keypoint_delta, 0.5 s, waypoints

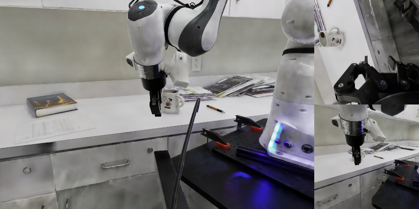R 5 214 671, 12 84 53, -5 54 -84, 59. Camera 334, 0 29 96, 100 0 0

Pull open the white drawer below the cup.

R444578474458482511484479549
